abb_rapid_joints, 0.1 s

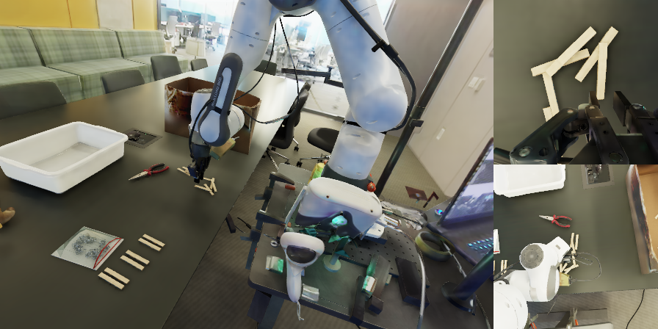R joints -1 38 -2 -134 -4 173 0, 481 -18 46, 0 0 -100, -2 100 0, 21. Camera 89 662 599, 25 -82 -51, -91 -38 16
MoveAbsJ [-1.0,37.7,-1.9,-134.4,-3.8,173.3,0.1], vmax, fine, tool0;
g_MoveTo 21.0;

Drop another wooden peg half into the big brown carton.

MoveAbsJ [-0.8,39.1,-2.1,-133.8,-3.8,174.0,0.1], vmax, fine, tool0;
g_MoveTo 20.2;
